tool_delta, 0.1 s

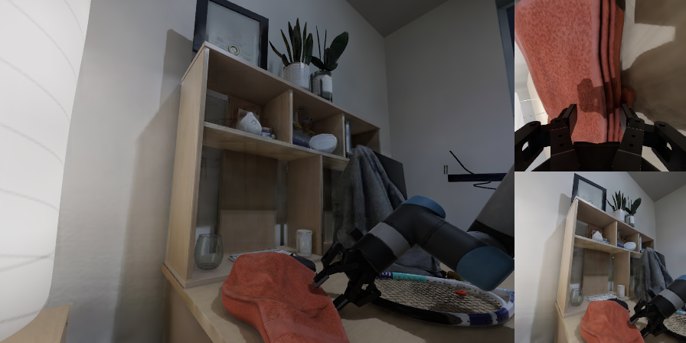R 163 189 491, -76 65 2, 65 76 -1, 50. Camera 239, -1 -15 99, 100 -3 0

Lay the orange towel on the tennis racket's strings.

R500499504500500500500
